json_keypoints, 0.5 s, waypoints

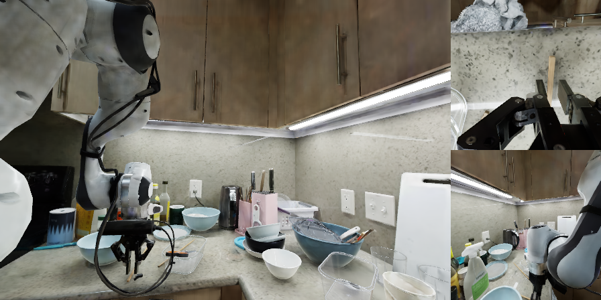R 453 213 22, 1 0 -100, -51 86 -1, 21. Camera -23 -292 374, 93 37 8, 37 -93 3
{"arm": {"points": [452.3, 213.4, 141.5, 463.6, 195.4, 21.7, 442.6, 230.5, 21.4]}}

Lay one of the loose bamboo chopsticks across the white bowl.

{"arm": {"points": [455.4, 215.6, 132.4, 460.5, 207.2, 12.4, 450.2, 224.4, 12.4]}}
